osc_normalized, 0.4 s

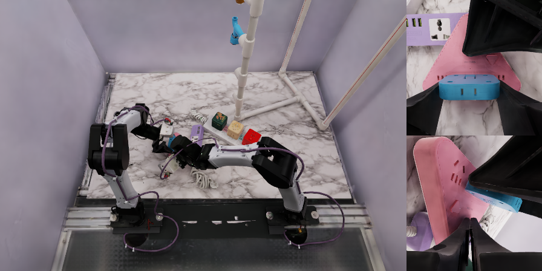R 284 131 66, 47 50 -72, 53 50 69, 0. L 298 175 69, -9 -84 -53, -99 14 -4, 65. Camera -168 44 968, 49 0 -87, -1 -100 0

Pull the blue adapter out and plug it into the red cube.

[0.000, 0.000, 0.000, 0.003, -0.003, 0.001, 1.00, 0.008, 0.022, 0.123, -0.015, -0.016, -0.001, 0.43]
